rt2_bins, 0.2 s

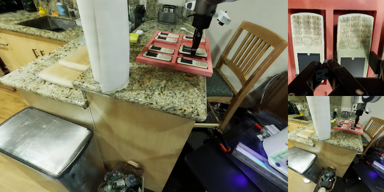R 509 62 43, 0 0 -100, -71 70 0, 55. Camera 31 608 335, 64 -38 -66, -46 -88 6

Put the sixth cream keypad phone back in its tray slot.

0 128 128 123 128 128 127 212
